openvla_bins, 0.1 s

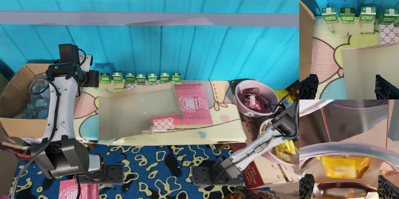R 675 133 892, -1 55 84, 99 10 -5, 71. L -260 -84 757, -1 -3 100, 100 2 1, 64. Camera 854, 1 -55 -83

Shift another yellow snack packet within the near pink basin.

128 124 118 127 138 143 220 128 128 128 128 128 128 173
